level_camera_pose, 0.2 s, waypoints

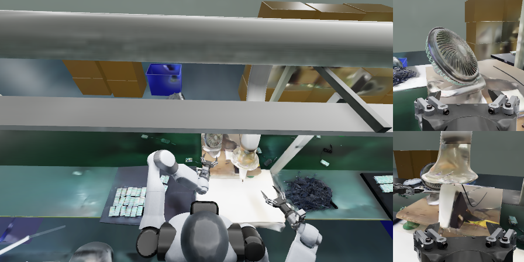R 486 1003 358, -35 27 90, 93 -1 37, 90. L 141 1056 640, 29 22 93, 95 -1 -30, 90. Camera 1155, 2 77 64, 100 -2 0
R622751339465527590593499537090 L535764410529522593595499470090

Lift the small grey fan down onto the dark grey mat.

L536766408528522593596499472090
